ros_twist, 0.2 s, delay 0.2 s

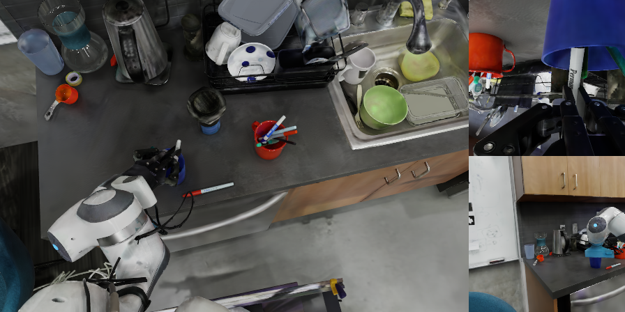R 445 63 128, 61 -63 -48, 71 70 -2, 10. Camera 99 -11 932, 36 -8 -93, -20 -98 1

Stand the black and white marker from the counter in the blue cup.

twist: {linear: {x: 0.000, y: -0.002, z: 0.001}, angular: {x: -0.01, y: 0.01, z: 0.02}}
gripper: {position: 0.000}
